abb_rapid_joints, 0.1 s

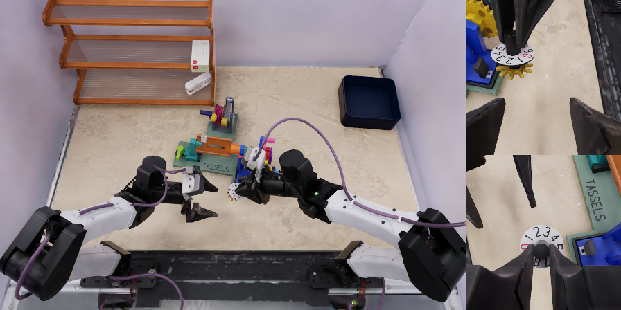R joints 42 70 30 13 -27 -9, 206 -20 125, 27 87 -42, 94 -33 -8, 16. L joints -29 72 18 27 56 24, 177 53 103, 2 -97 -25, -100 -2 0, 70. Camera -154 12 966, 48 -1 -88, 0 -100 1
T_ROB_R: MoveAbsJ [42.1,70.4,30.3,12.6,-27.3,-8.6], vmax, fine, tool0;
T_ROB_R: g_MoveTo 15.6;
T_ROB_L: MoveAbsJ [-29.0,71.8,18.0,26.8,56.3,23.5], vmax, fine, tool0;
T_ROB_L: g_MoveTo 69.9;

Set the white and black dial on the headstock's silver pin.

T_ROB_R: MoveAbsJ [47.3,68.2,42.2,-8.1,4.0,9.4], vmax, fine, tool0;
T_ROB_R: g_MoveTo 0.0;
T_ROB_L: MoveAbsJ [-29.3,72.1,17.5,30.2,54.0,21.4], vmax, fine, tool0;
T_ROB_L: g_MoveTo 68.9;
